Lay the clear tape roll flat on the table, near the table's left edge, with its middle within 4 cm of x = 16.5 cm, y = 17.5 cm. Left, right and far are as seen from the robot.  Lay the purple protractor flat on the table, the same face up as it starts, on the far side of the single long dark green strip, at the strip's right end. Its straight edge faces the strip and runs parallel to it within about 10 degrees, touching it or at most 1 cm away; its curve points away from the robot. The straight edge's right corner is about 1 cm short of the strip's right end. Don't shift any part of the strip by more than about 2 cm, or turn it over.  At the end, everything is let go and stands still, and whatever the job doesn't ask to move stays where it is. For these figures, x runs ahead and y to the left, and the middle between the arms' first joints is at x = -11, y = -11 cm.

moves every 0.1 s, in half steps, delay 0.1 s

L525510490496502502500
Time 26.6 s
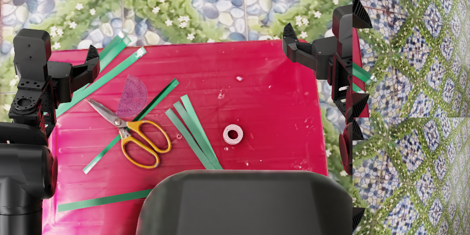C577 R566732355484556581598497522094e585698224 L453738345510559580599499489095e447699214

L549522479490504503500
L572528473488508501500
L572524473488508501500e488498505
L570524472488508503500e484498507
L566524474488508505500
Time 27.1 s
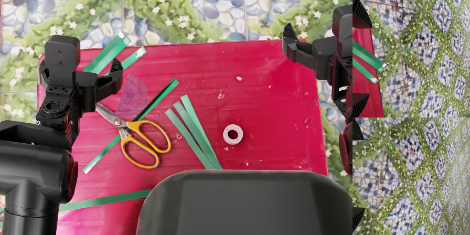C577 R566732355484556581598497522094e585698224 L465744340510566574599500486095e448699214

L570522474488508501500
L570522474488508501500
L568522474490506503500e503502516
L570524474488506503500e501502518
L566528472488508503500
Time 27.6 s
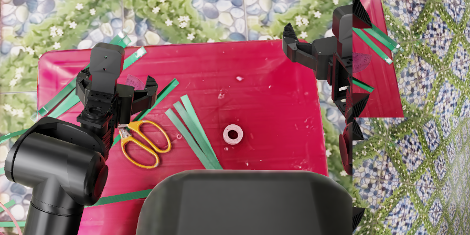C577 R566732355484556581598497522094e585698224 L480750333512574566598501481095e450700217

L568526474488508503500
L568528470488508503500
L568524474488508501500e517504521
L568526472488508503500e514502525
L564524474488508503500
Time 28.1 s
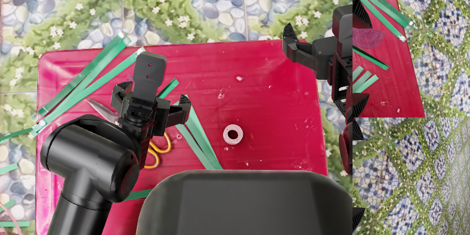C577 R566732355484556581598497522094e585698224 L497757326513582556597502475095e456701221

L570524472488508503500
L568524472488506503500
L568526470488508503500e522500527
L566526472488508503500e516500531
L562526476488508503500
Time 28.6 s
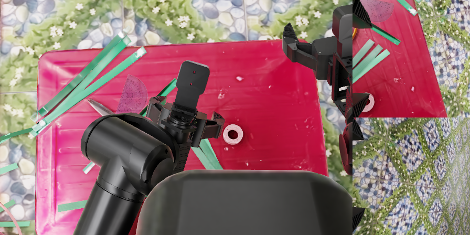C577 R566732355484556581598497522094e585698224 L512763319513587547595502470095e462701226

L568524474488506503500
L560524476490506503500
L549520481492506503500
L539516484492506501500
L523508491
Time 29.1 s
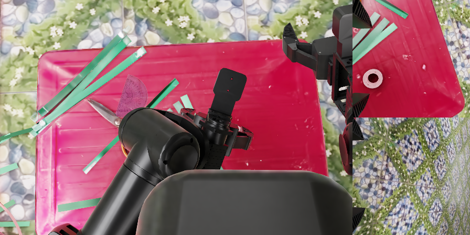C577 R566732355484556581598497522094e585698224 L527769313513592537594500466095e465700235

L518506495498502502500
L523508491498502502500e494496526
L523508491496504502500e492496528
L512508495
L512506497
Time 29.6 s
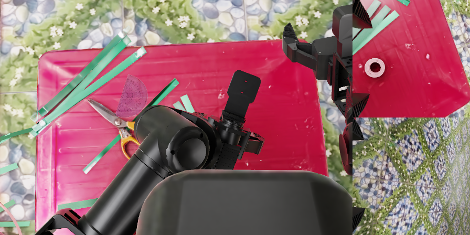C577 R566732355484556581598497522094e585698224 L530770311513593534593500464095e464700240

L514506493498502502500
L516506493e492494526
L516504495498502500500e488494529
L504504498
hold
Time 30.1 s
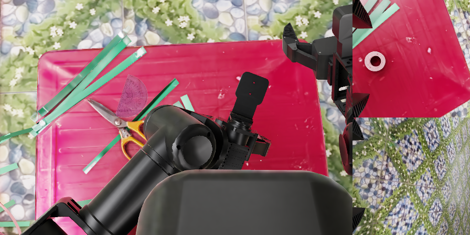C577 R566732355484556581598497522094e585698224 L534772310513594533593500463095e464699244

hold
hold
L502524502500500500484
L504548504500500500484
L500560502500502502471
L502556502500502502479e496492530
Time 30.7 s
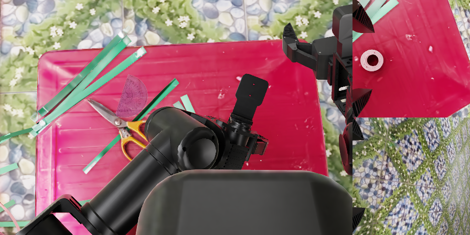C577 R566732355484556581598497522094e585698224 L534778311513594533593499463081e463698246

L502534502500500502487e492492530
L496518504500500502490
L498512502500500500493
L500508498500502500465
L500502498500502502468
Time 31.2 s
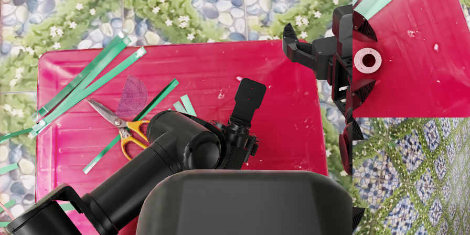C577 R566732355484556581598497522094e585698224 L535785311513594532593500463053e463697250

L500500500500500502476
L500500500500500500489
L500500500500500500489
L500500500500500500489
L500488500
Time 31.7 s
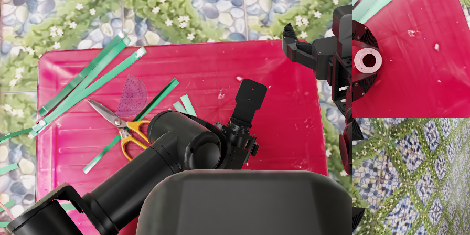C577 R566732355484556581598497522094e585698224 L535785311513594532593500463040e463697250

L500476500
L502458502e479496513
L498450504e475496516
L499466508
L504488500
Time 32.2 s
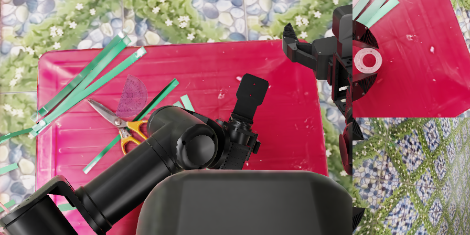C577 R566732355484556581598497522094e585698224 L534777311512594532593500464040e459697252

hold
hold
L472498494
L445498488
L427500487500498500490
L428496491
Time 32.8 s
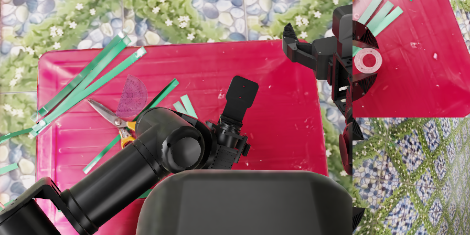C577 R566732355484556581598497522094e585698224 L527776309512594532593501463040e453697250

L430496492500496498490
L428496493
L428498491500496500490e437488484
L428496493
L430496492
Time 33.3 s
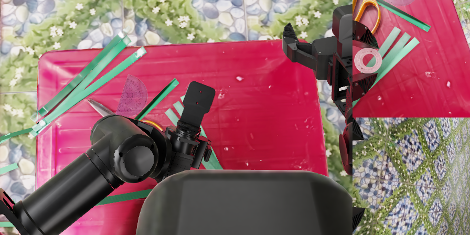C577 R566732355484556581598497522094e585698224 L509776307512594532594500465040e437695244

L433496488500496498490
L428496493
L428496493
L428496493
L428496493502496500490e454478471
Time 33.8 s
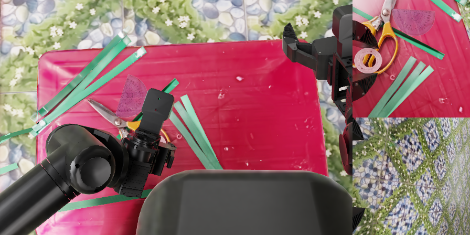C577 R566732355484556581598497522094e585698224 L492776303512594532594500466040e423690239

L428496493e458478469
L430496492500496500490
L428494495
L428494495500496500490
L426496493
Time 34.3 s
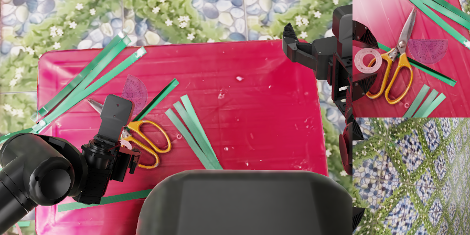C577 R566732355484556581598497522094e585698224 L474776300511594532595500468040e411683233

L428496493502496500490
L426496493
L426496493
L426496493502496500490
L428496493
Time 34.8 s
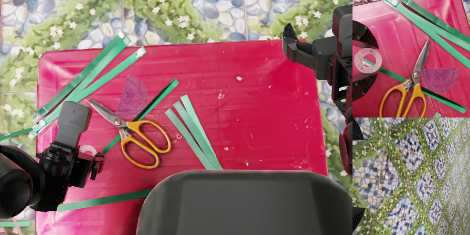C577 R566732355484556581598497522094e585698224 L457775297511594533595500469040e401674228

L456498497
L464506500e493490488
L462514500
L454516497
L472508502
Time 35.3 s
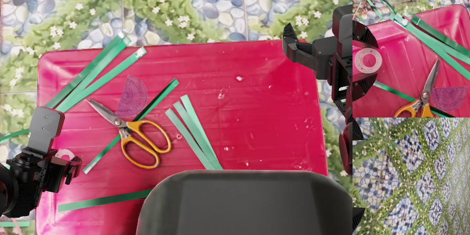C577 R566732355484556581598497522094e585698224 L446777295511594533595500470040e397668225

L486512505
L492518505
L494520504
L498518500
L498514500
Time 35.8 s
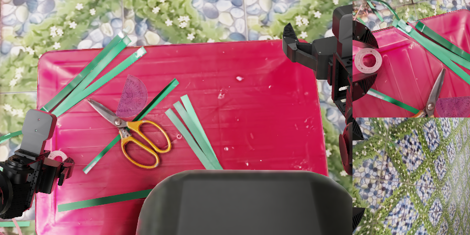C577 R566732355484556581598497522094e585698224 L442781295510594534596500471040e397668225

L498514500
L498516500
L500514500
L500508502
hold
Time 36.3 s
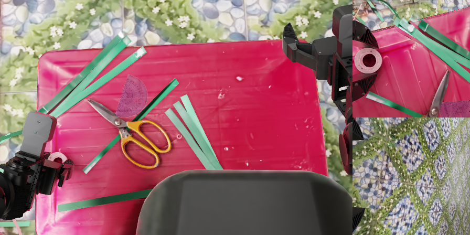C577 R566732355484556581598497522094e585698224 L441785295510594533596500471040e398670225

hold
hold
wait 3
L500500500500500500514
L500498500500500500513
L500492500500500500514
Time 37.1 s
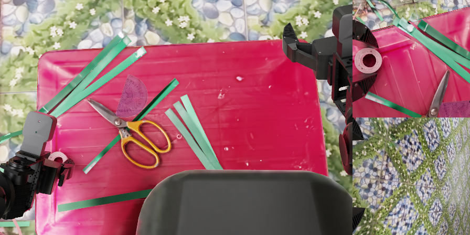C577 R566732355484556581598497522094e585698224 L441785295510594534596500471048e398670225

L500484500500500500508
L498466500
L498450502
L515448521496500502500
L532456536492500503500
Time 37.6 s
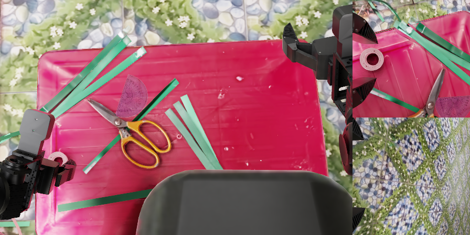C577 R566732355484556581598497522094e585698224 L442778294510594532596500471055e396667226

L546464557494500502492
L548472561494500502492
L548486559492498503487
L548494559492498503491
L549504553490500503488
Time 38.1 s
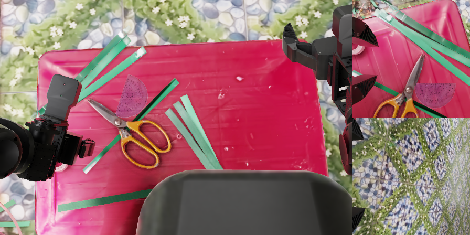C577 R566732355484556581598497522094e585698224 L454773305507597524596500471045e405676237

L549508549490500503491
L549508549490500503487
L549508547490500503491
L549508549490500503487
L549508547488500503491
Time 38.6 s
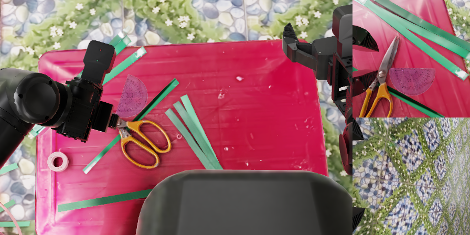C577 R566732355484556581598497522094e585698224 L466775317504599514596500471028e420685253

L528504530492500501494
L522504525494500502493
L523508523494500504494
L534504528494500502495
L515502515e516484533
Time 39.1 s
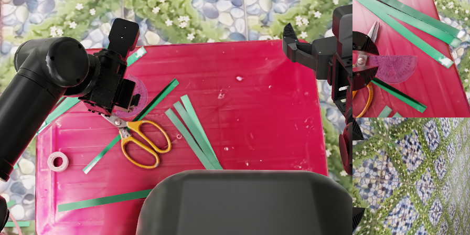C577 R566732355484556581598497522094e585698224 L475777325502600508596500472017e432685265

L511502513496500502500e510482531
L507504514
L515502515496500502500
L511504511
L509502511
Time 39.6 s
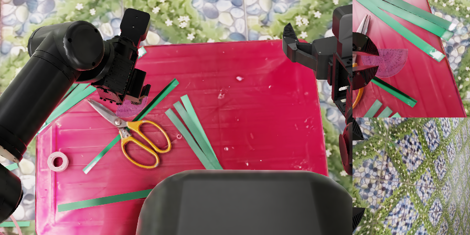C577 R566732355484556581598497522094e585698224 L479777329501600504596500472016e438682272

L507502508498500502500
L509502509e513484523
L509502509496500500500e510482525
L500500506
L496500504
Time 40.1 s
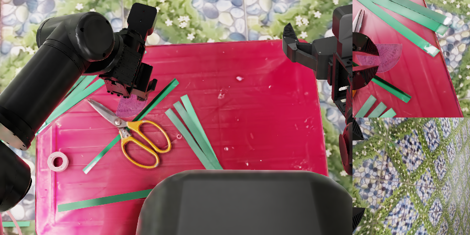C577 R566732355484556581598497522094e585698224 L482778331501600502596500472016e441679277

hold
hold
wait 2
L500506498
L498512498
L498510500
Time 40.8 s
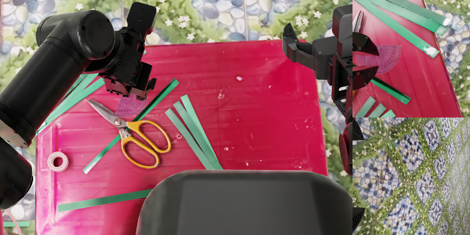C577 R566732355484556581598497522094e585698224 L481779331501600502596500472016e442679277

L498508500
L500512502502498500500
L500510500
L500512496
L500514498
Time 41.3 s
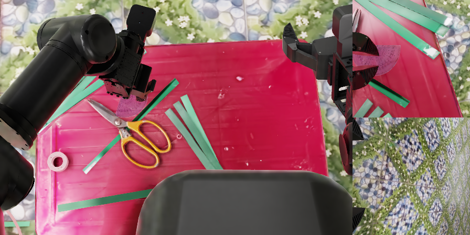C577 R566732355484556581598497522094e585698224 L481781331501600503596500472016e442679277

L498510498
L498510500
L500512502e503492508
L500510500
L494506502
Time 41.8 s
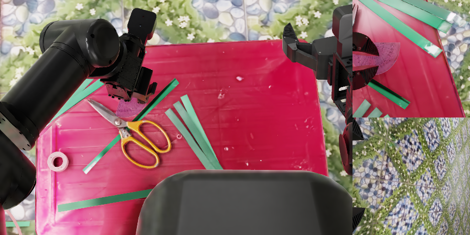C577 R566732355484556581598497522094e585698224 L482784331501600502596499472016e443679278

L494508502
L496508502
L500508502
L502508502
L500500500
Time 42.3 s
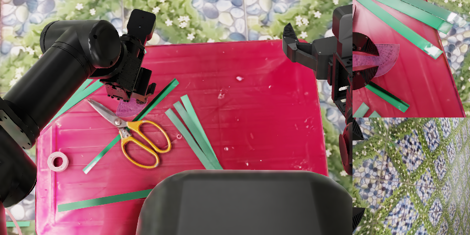C577 R566732355484556581598497522094e585698224 L481785331501600502596500472016e444678278

L500500500
hold
hold
L498502502
L494504506498498500500
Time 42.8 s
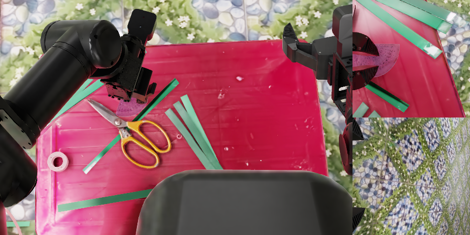C577 R566732355484556581598497522094e585698224 L481785331501600503596500472016e444678279

L494504508
L494504508
L494504508
L493504510
L493504512
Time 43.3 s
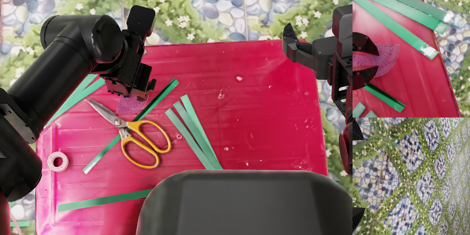C577 R566732355484556581598497522094e585698224 L481785333502600501596499473016e446677280

L491504513
L493504510
L494502506
L496496500
L496492496
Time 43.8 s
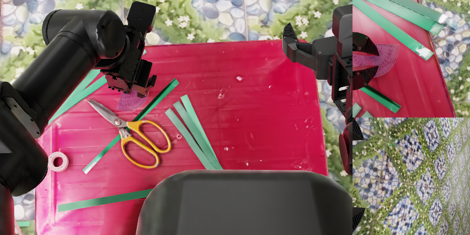C577 R566732355484556581598497522094e585698224 L481785334501600502596500473016e448676282

L500494496500498498528
L502498500500498498528
L502504502500498500540
L502508502500500500536
L502504502500500498526
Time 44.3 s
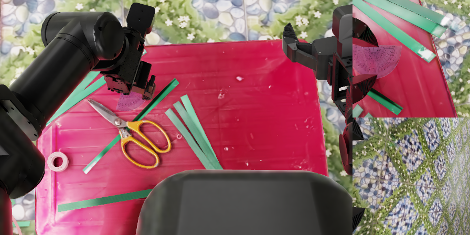C577 R566732355484556581598497522094e585698224 L481785334501600501596500473058e447676281

L498500502502500500513
hold
hold
hold
hold
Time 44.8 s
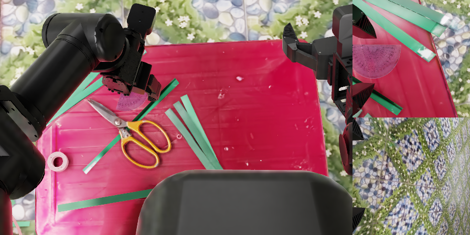C577 R566732355484556581598497522094e585698224 L480785334500600502596500473071e447677281

L502506502
L504510504
L502512502
L500512502500502500500
L498512502
L498510502
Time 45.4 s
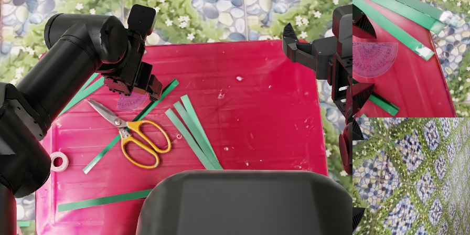C577 R566732355484556581598497522094e585698224 L481788334502600502596499473071e449676282

L500506500
hold
L498502500500502502491
L498500500500502502491
L498500498500500502486
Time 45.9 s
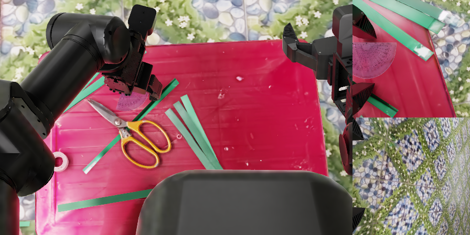C577 R566732355484556581598497522094e585698224 L481788335501600502596500473069e450676282

L500498496500500500489
L500500494498500500482
L500502494498500500485
L502500494498500500489
L503498492498500500489
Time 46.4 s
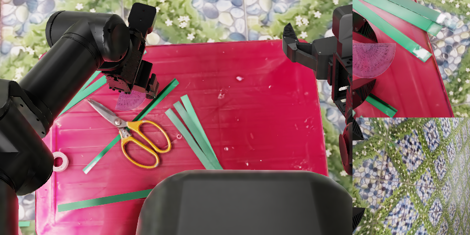C577 R566732355484556581598497522094e585698224 L481787335500600503596500473057e450676282

L501486492498500500489
L500472498
L502460502
L504452502e464492498
L502470502e474492500
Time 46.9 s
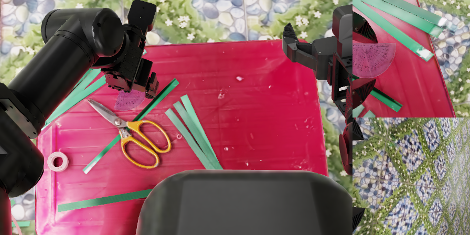C577 R566732355484556581598497522094e585698224 L481782334500600501596500473057e446676281

L496490504
hold
hold
hold
Le485478515
Le480454531
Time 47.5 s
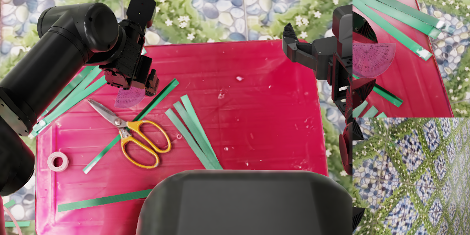C577 R566732355484556581598497522094e585698224 L483779334503600501597498474057e443673283

L486500505504504504490e483440541
L486500505e491436542
L481496515e501428546
L482488529506494502490e509424547
L476486533506494502490
